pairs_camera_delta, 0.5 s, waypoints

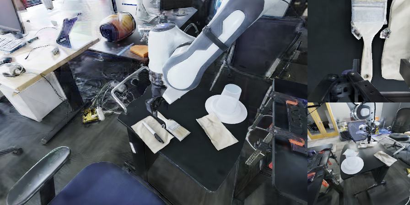R 29 35 700, 1 72 70, -73 48 -48, 59. Camera 577, -1 -72 -70

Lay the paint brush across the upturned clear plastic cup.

position x=+14 y=+8 z=+2 rotation rx=-0.1 ry=-1.6 rz=-1.8 grip=+1
